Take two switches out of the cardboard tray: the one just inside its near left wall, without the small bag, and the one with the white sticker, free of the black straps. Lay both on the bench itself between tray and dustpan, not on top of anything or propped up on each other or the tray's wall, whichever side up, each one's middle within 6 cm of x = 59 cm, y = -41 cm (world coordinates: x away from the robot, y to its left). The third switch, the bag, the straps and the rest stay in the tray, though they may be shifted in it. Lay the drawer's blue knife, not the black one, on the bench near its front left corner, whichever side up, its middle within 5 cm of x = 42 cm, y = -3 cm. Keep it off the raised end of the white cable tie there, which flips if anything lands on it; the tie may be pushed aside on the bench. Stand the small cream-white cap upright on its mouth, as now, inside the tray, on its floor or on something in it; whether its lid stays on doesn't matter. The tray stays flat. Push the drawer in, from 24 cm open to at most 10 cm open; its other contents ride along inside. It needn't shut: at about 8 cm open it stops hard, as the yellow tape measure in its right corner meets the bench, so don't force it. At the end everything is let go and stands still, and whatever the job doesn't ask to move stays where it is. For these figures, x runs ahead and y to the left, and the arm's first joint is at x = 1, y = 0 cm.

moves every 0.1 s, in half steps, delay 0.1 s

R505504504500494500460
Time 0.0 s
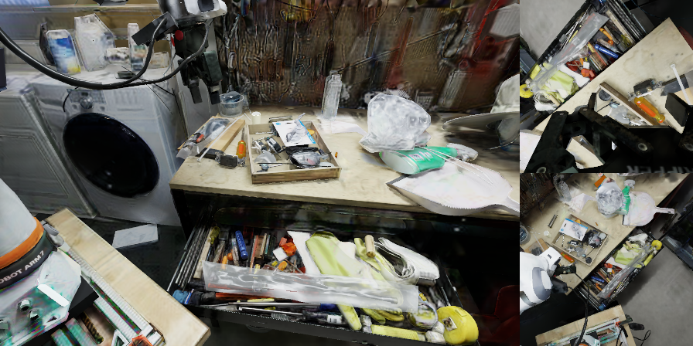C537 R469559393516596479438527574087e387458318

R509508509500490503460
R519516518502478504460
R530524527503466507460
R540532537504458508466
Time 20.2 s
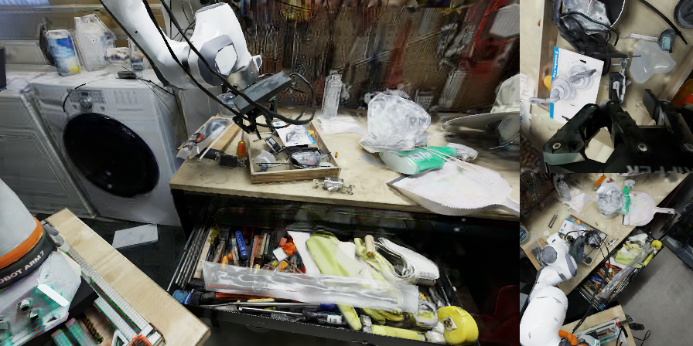C537 R503593422532593516415536461039e417467345

R525524520
R526524522
R528522523
R528516523
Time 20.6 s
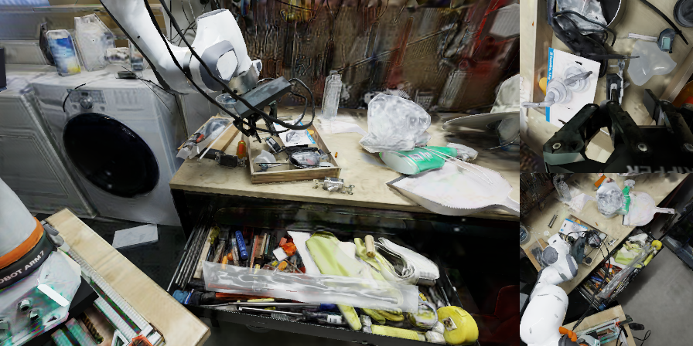C537 R503596422532593516415536462039e418468346

R525512523
R525508523
R524506522
R524504522
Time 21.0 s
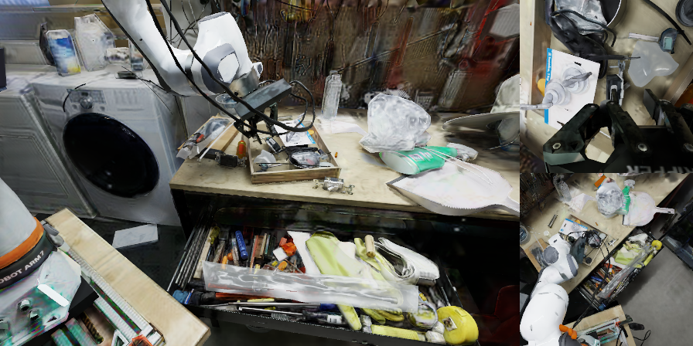C537 R504596422532593516415536462039e419469347

R525504520
R522506518
R515506513
R508504506
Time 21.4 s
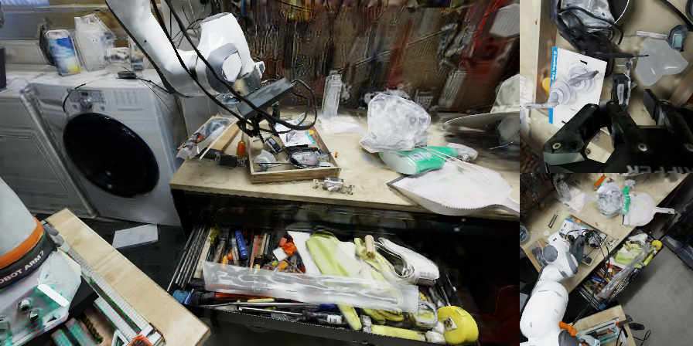C537 R506597425534593516415537462039e420470349

hold
R500498497
R496496495
R496496495
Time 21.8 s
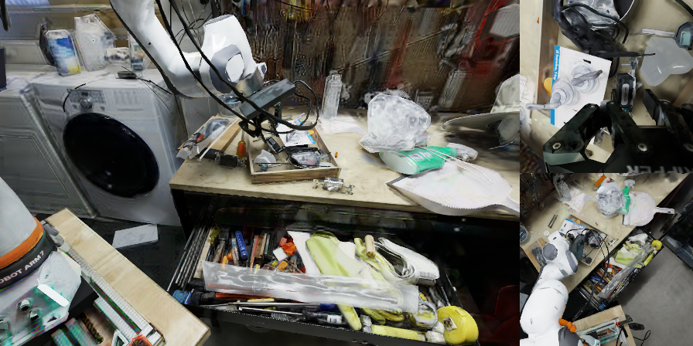C537 R507597425534593516415538462039e421470350

R495496494
R495496494
R495496494
R495496494
R495496494
R495498494
R495498496
R495500496
R495500496
R497500498
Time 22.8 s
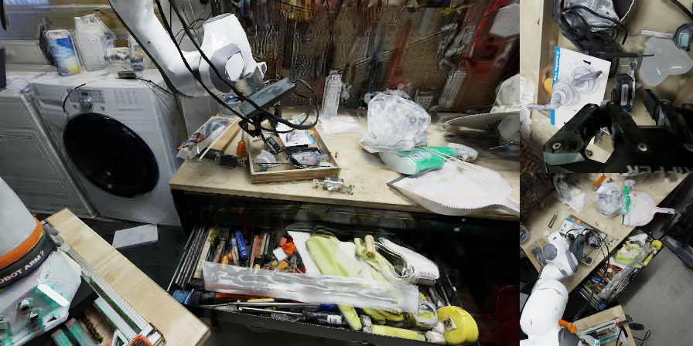C537 R507597425534593516415537462039e421470349

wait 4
R503510502
R508520503
R511526505
R514534508
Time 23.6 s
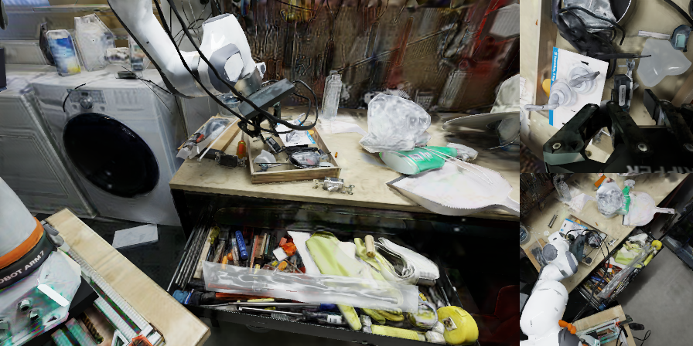C537 R506598424533593515415537462039e421470349

R516530509
R519528511
R523526516
R525524520
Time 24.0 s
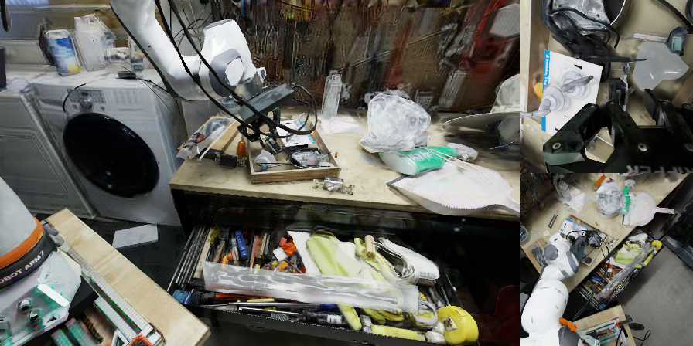C537 R506601423532594514415535462039e422471350

R526526522505500496500
R528528523505500496500
R526526522505500496500
R524522522505500496500
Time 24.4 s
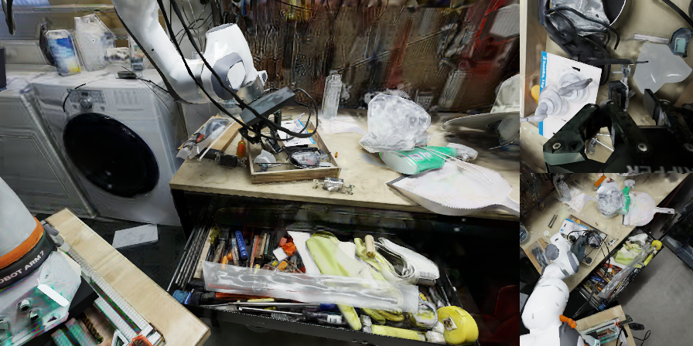C537 R507603424532594513415535461039e423472351

R520520520505500496500
R519514521505500496500
R519512521505500496500
R519510521505500496500
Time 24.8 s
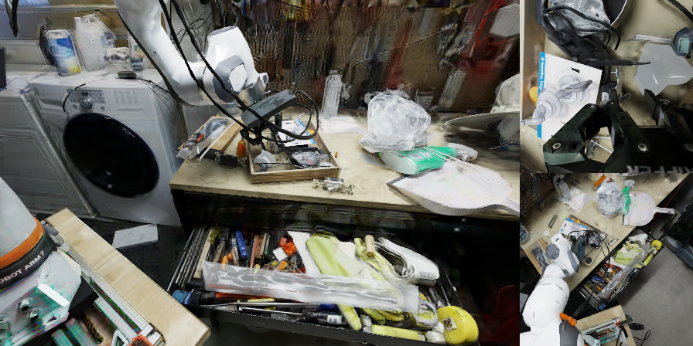C537 R507604424532594513415535461039e424473352

R519510518505500496500
R515510516
R512510511
R505508506
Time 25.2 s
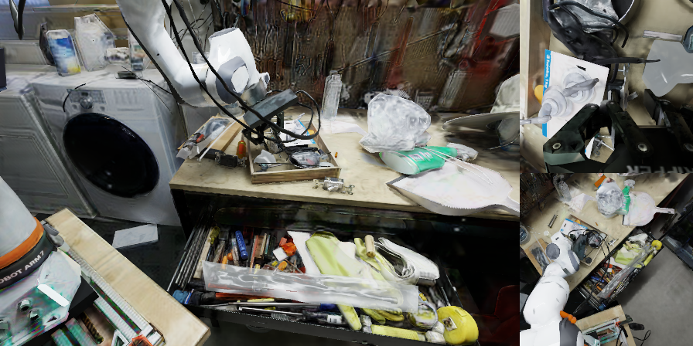C537 R510604426534593515415537462039e425474353

R500508503
R496508499
R494508498
R492508497
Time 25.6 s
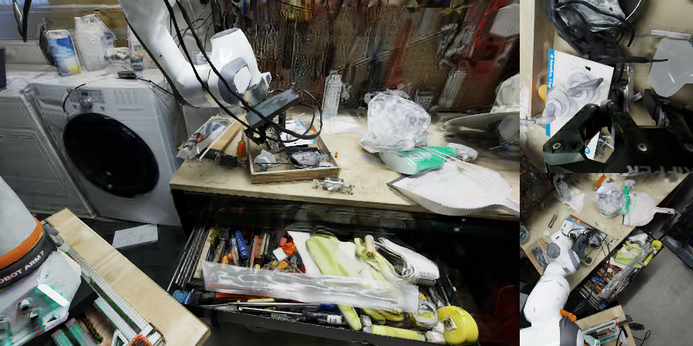C537 R511604426534593516415538463039e425475354

R492508497
R492508497
R492508497
R492508497
R492508497
R492502497498500503500
R492494497498500506500
R491484496495500511500
R489474495494500515500
R489464495493498517500
R487456493493498517500
R489448495491498516487
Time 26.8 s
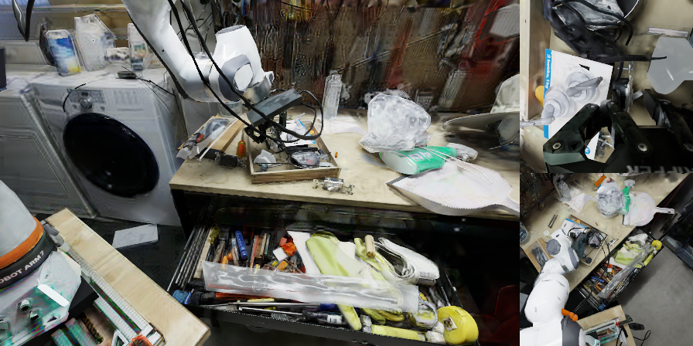C537 R510604427529595513413532463039e426474353

R491444496491496516487
R489442509492496519489
R484444518491496523500
R480448535490496525500
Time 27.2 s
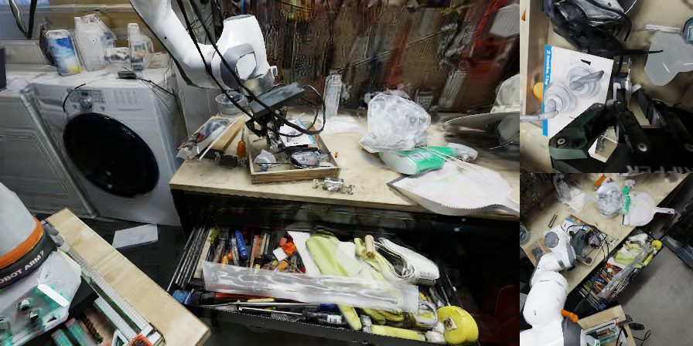C537 R508600428522597509411523462025e426474352

R481454543490496527500
R486464539492496521500
R490474537494496523500
R491480533495496521500
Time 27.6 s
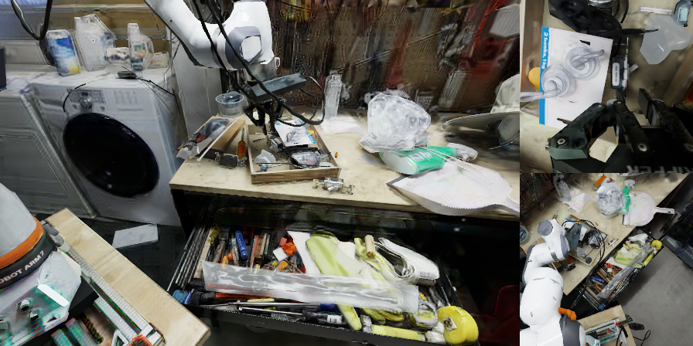C537 R506596434512599504409513461025e427476354

R492480531495496521500
R495480524497496515500
R495484516499496512500
R495488511500496510500
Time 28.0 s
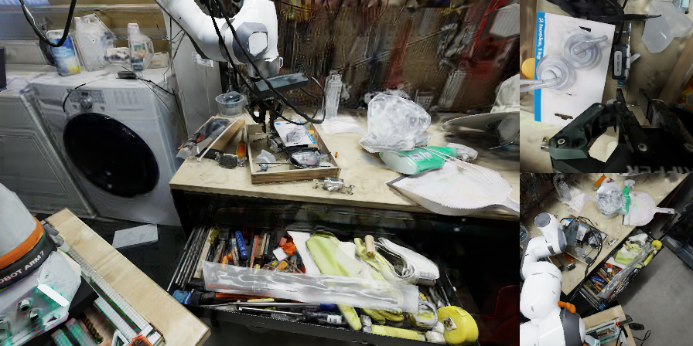C537 R506597438507600501408507461025e430479357

R493492507501496508500
R491494506501496508500
R491492506503496507500
R492486504503496507500
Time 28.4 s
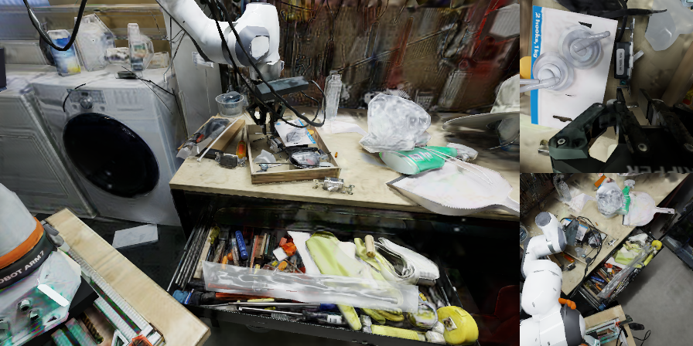C537 R506600438506600500408505461025e431480358

R492480504503496507500
R494476505504496505500
R494474505504496505500
R493474503504496505500
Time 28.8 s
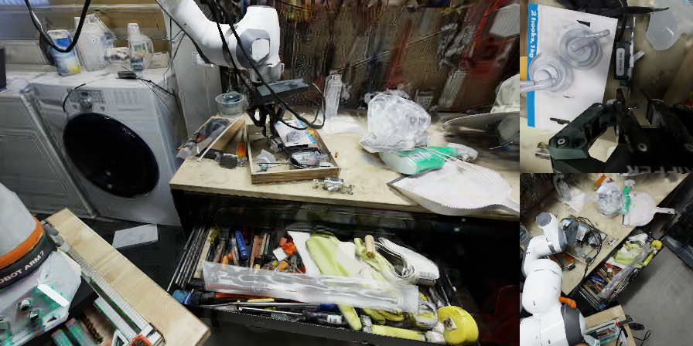C537 R506601438505600500408505461025e431481359

R493474503504496505500
R493476500
R494480495
R493484493
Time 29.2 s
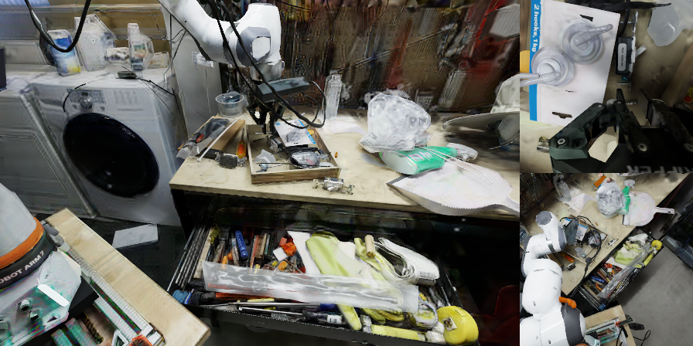C537 R505599440504600502409504459025e431481358

R495490494
R495496494
R496502495
R496504495
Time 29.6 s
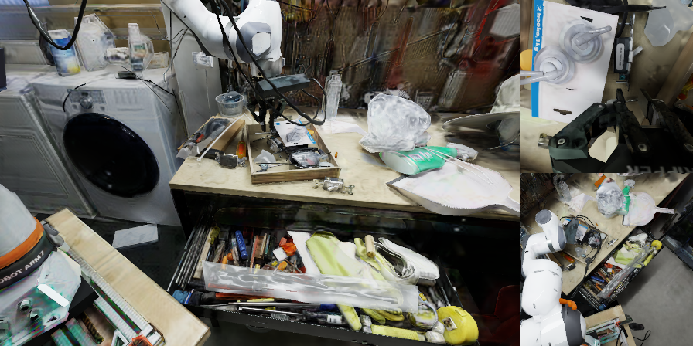C537 R505597439503600502409504459025e431480357

R498504496
R498502496
hold
hold
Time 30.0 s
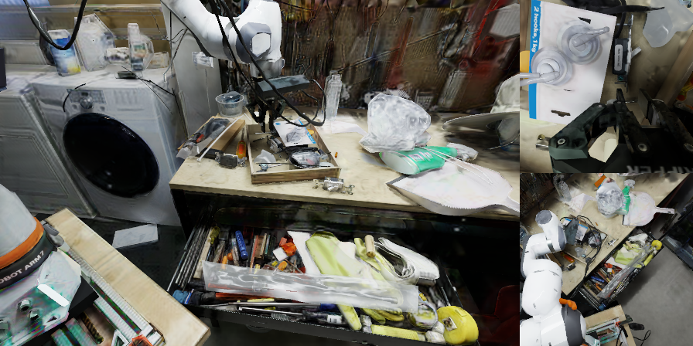C537 R505597439503600502409503459025e431480357

hold
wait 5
R502512504
R504520505
R504528505
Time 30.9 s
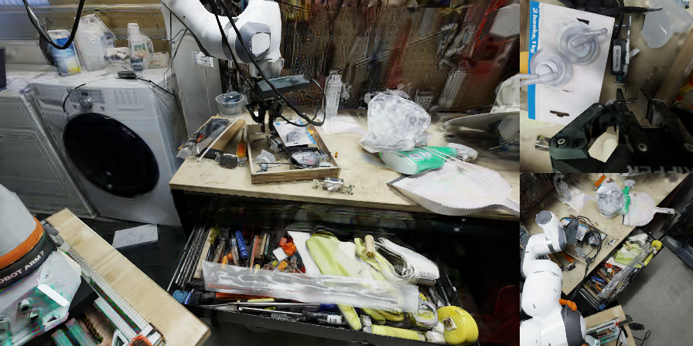C537 R504597438502600502409503459025e431480357

R507532507
R509530509
R510530510
R510528510
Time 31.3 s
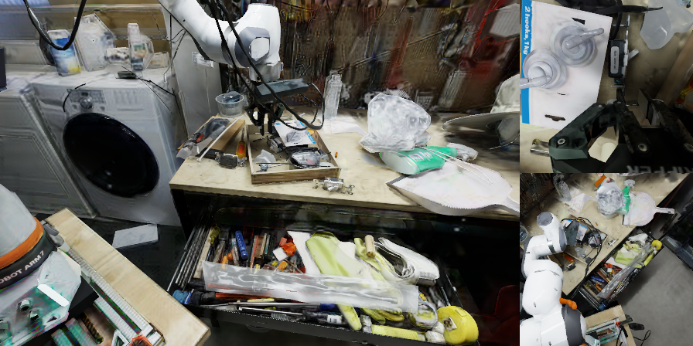C537 R504600438502600501409502459025e431480358

R510528510
R510528510
R510530510
R511528508
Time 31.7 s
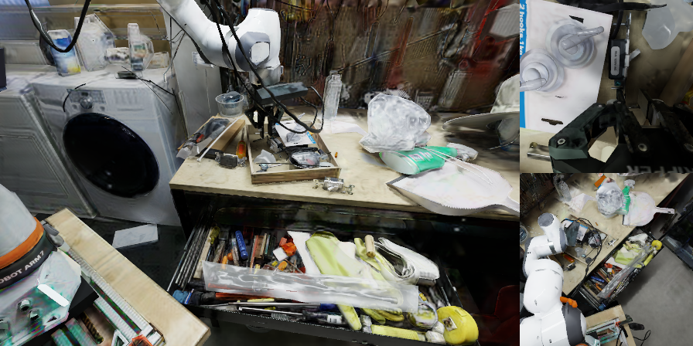C537 R504603438502600502409502459025e432481358

R511522508
R511518508
R511514508
R511512508
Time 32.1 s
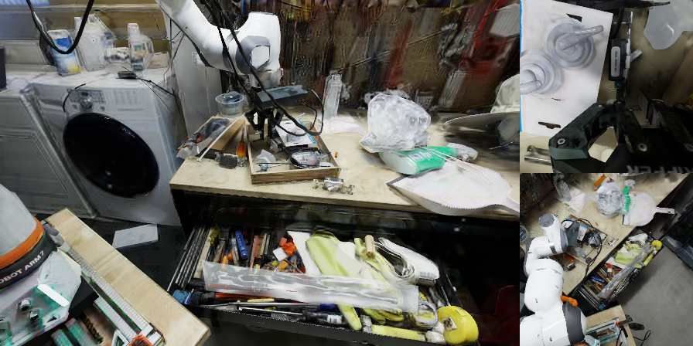C537 R504604438502600502409502459025e433482359

R511512508
R510512507
R508508506
R508504506
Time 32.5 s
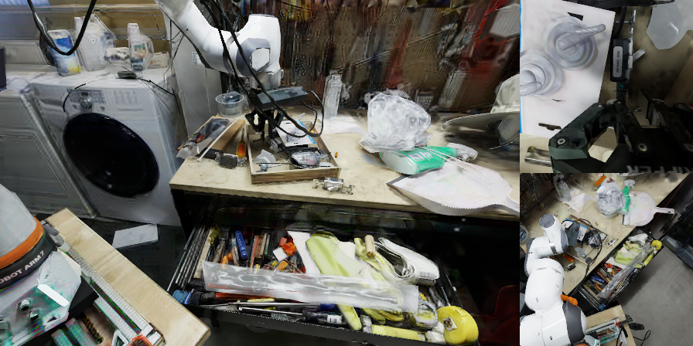C537 R504606439502600502409503459025e433483359

R506500505
R505498504
R503498502
hold
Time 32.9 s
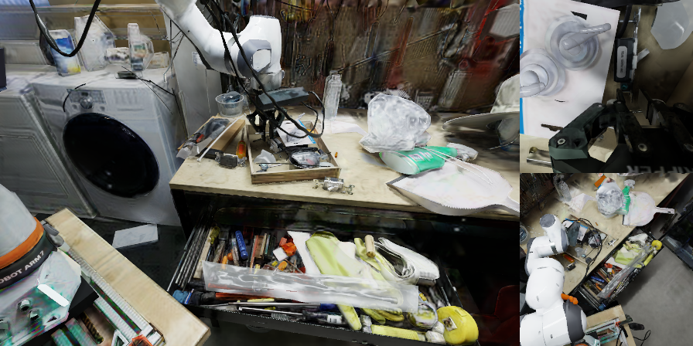C537 R505606439503600503409504459025e433483359

hold
hold
hold
hold
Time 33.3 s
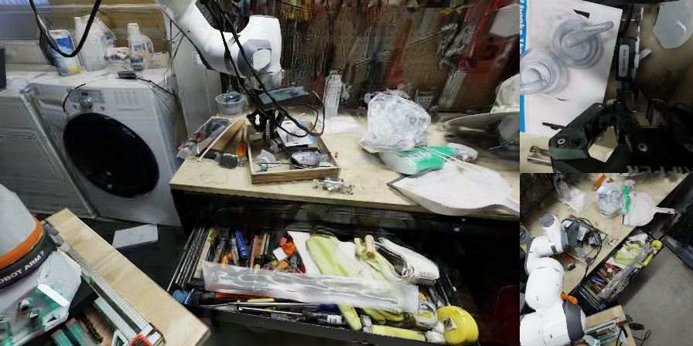C537 R505606440503600502409504459025e433483360

hold
hold
hold
hold
R497498498499498502474
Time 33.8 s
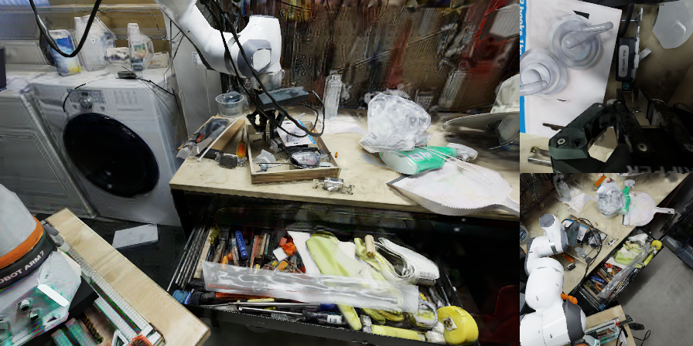C537 R505606440503600502409504459025e433483360

R497498498499498502474
R497498498499498502476
R498498499499498502487
hold
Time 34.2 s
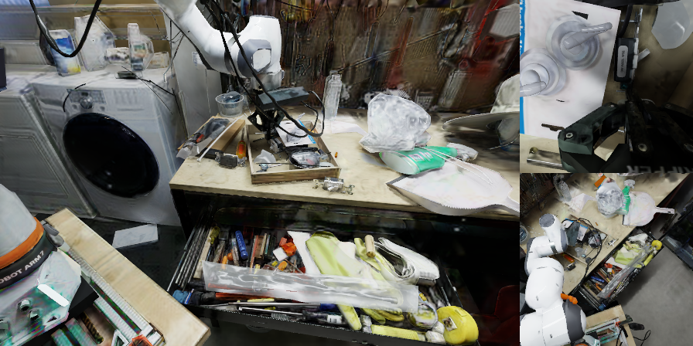C537 R505606439503600502409503459003e433483360

hold
hold
hold
hold
